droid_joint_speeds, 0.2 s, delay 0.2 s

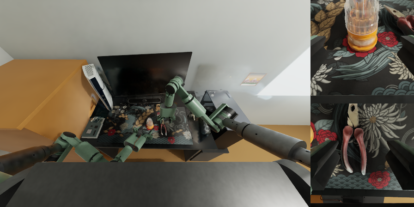R joints 147 -97 -115 -77 30 121 53, 476 -73 88, 1 1 -100, 1 -100 -1, 53. L joints 59 82 13 -108 36 92 -99, 429 72 62, 78 -36 -51, -42 -91 0, 73. Torso joints 597. Base. Head 0 49. Camera 106 -1 740, 64 1 -76, 0 -100 -1

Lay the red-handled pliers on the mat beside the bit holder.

[0.03, 0.10, 0.16, -0.29, 0.12, 0.31, 0.03, 0.00, 0.00, 0.00, 0.00, 0.00, 0.00, 0.00, 0.00, 0.00, 0.000, 0.000, 0.000, 0.00, 0.00, 0.00]
